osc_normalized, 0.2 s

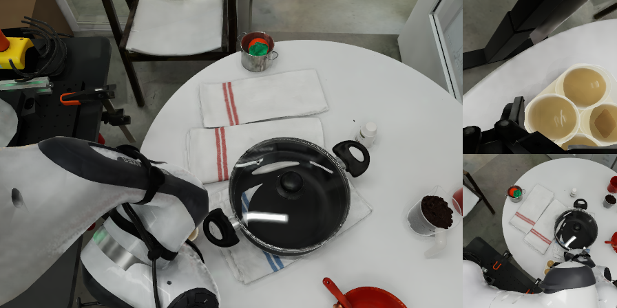R 294 -155 65, -32 52 -79, 31 85 44, 88. Camera 451 -351 765, 0 46 -89, 100 -6 -2

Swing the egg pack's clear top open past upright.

[-0.014, 0.019, 0.025, 0.000, 0.000, 0.000, -1.00]
